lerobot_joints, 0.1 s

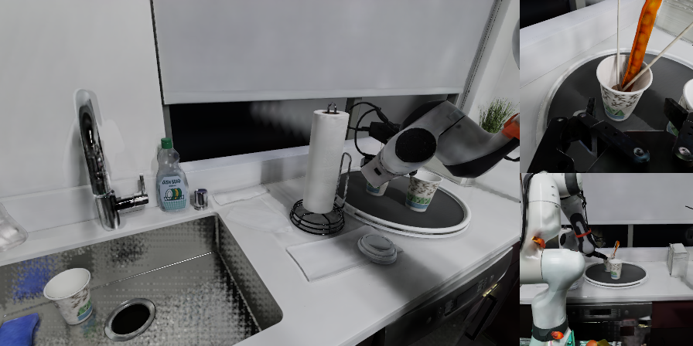R joints 11 22 -15 -119 -112 148 -39, 686 -117 134, 65 -58 -49, -66 -75 0, 88. Camera 131 538 441, 85 -34 -41, -36 -93 4
{"j1.pos": 10.8, "j2.pos": 21.9, "j3.pos": -15.0, "j4.pos": -119.1, "j5.pos": -111.6, "j6.pos": 148.1, "j7.pos": -38.9, "grip.pos": 100}

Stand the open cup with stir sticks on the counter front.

{"j1.pos": 8.3, "j2.pos": 30.1, "j3.pos": -15.2, "j4.pos": -110.5, "j5.pos": -109.2, "j6.pos": 150.2, "j7.pos": -39.8, "grip.pos": 100}
